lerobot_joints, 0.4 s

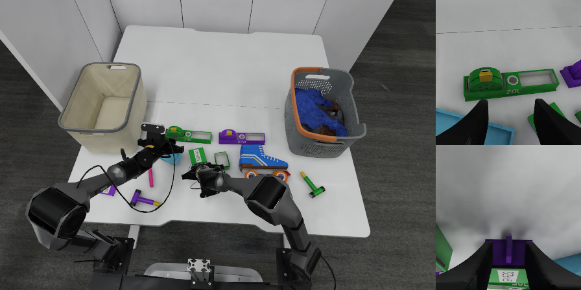R joints 55 124 -72 -61 25 -91, 336 42 29, 54 18 -82, -32 95 -1, 30. L joints -25 88 -41 -57 -11 43, 386 160 177, 79 -20 -58, -18 -98 9, 40. Camera -98 -29 973, 51 1 -86, 5 -100 2
{"right_j1.pos": 55.4, "right_j2.pos": 124.5, "right_j3.pos": -72.5, "right_j4.pos": -61.1, "right_j5.pos": 25.0, "right_j6.pos": -91.4, "right_grip.pos": 30, "left_j1.pos": -24.6, "left_j2.pos": 87.5, "left_j3.pos": -41.4, "left_j4.pos": -57.4, "left_j5.pos": -10.7, "left_j6.pos": 42.6, "left_grip.pos": 40}

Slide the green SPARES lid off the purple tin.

{"right_j1.pos": 54.5, "right_j2.pos": 126.6, "right_j3.pos": -73.4, "right_j4.pos": -64.3, "right_j5.pos": 23.6, "right_j6.pos": -88.0, "right_grip.pos": 30, "left_j1.pos": -24.6, "left_j2.pos": 87.5, "left_j3.pos": -41.4, "left_j4.pos": -57.4, "left_j5.pos": -10.7, "left_j6.pos": 42.6, "left_grip.pos": 40}
